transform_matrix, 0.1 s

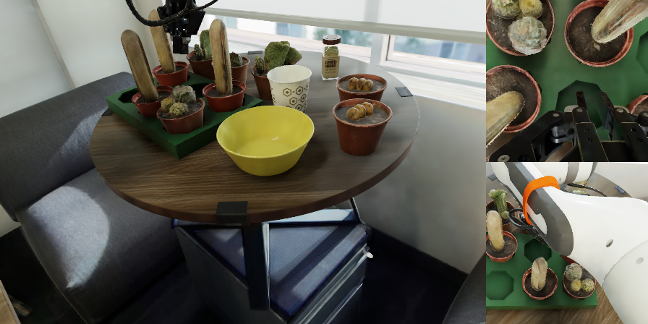R 648 88 151, -30 -7 -95, -12 99 -4, 19. Camera 229 -578 379, 52 62 -59, 71 -70 -11
matrix: -0.946 -0.117 -0.301 0.648 -0.100 0.992 -0.070 0.088 0.307 -0.036 -0.951 0.151; gripper: 0.019

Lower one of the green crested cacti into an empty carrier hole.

matrix: -0.916 -0.325 -0.234 0.678 -0.279 0.937 -0.211 0.065 0.288 -0.128 -0.949 0.160
